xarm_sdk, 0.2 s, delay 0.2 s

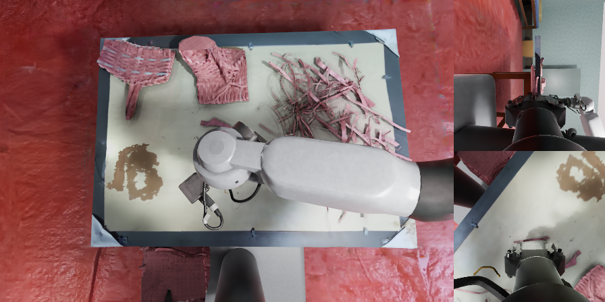R 328 34 14, -2 3 -100, 76 66 0, 51. L 1 192 -23, 99 1 -12, 12 0 99, 4. Camera 300 1 698, 12 4 -99, 0 -100 -5
right.set_servo_cartesian([328.3, 34.3, 14.0, 179.7, -2.1, 131.0])
right.set_gripper_position(495)
left.set_servo_cartesian([0.7, 191.7, -23.5, 97.1, -0.3, 90.3])
left.set_gripper_position(39)

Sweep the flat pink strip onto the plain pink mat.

right.set_servo_cartesian([286.2, 75.2, 12.5, 179.9, -1.7, 137.7])
right.set_gripper_position(490)
left.set_servo_cartesian([0.6, 191.7, -23.5, 97.0, -0.3, 90.3])
left.set_gripper_position(0)
